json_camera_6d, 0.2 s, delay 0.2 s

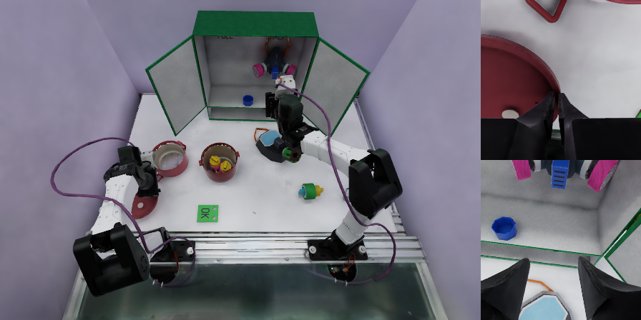R 143 -224 846, -5 -77 63, 99 -10 -5, 55. L -321 124 833, -4 19 98, 98 -17 7, 7. Camera 850, 0 -49 -87
{"right": {"position": [0.143, -0.224, 0.846], "rotation": [-0.104, -0.624, -0.775, 0.993, -0.104, -0.050], "gripper": 0.055}, "left": {"position": [-0.321, 0.124, 0.833], "rotation": [-0.177, -0.967, 0.181, 0.983, -0.166, 0.074], "gripper": 0.007}}

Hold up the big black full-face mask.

{"right": {"position": [0.153, -0.165, 0.862], "rotation": [-0.306, -0.881, -0.360, 0.940, -0.339, 0.030], "gripper": 0.060}, "left": {"position": [-0.322, 0.124, 0.833], "rotation": [-0.177, -0.967, 0.182, 0.983, -0.165, 0.082], "gripper": 0.000}}
